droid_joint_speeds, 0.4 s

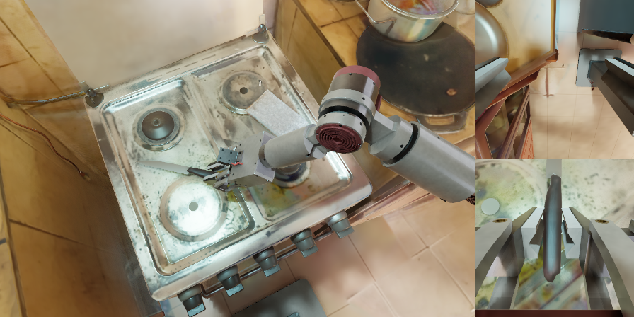R joints 157 -99 -110 -43 27 72 -13, 501 48 28, 35 43 -83, 78 -62 1, 17. L joints 36 47 -64 -113 -79 129 -69, 317 465 129, -1 -1 -100, 3 -100 1, 83. Camera 272 96 680, 34 -16 -93, -43 -90 0

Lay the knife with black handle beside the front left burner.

[-0.13, -0.05, -0.04, -0.29, -0.15, 0.10, 0.30, 1.00, 0.00, 0.00, 0.00, 0.00, 0.00, 0.00, 0.00, 0.00]
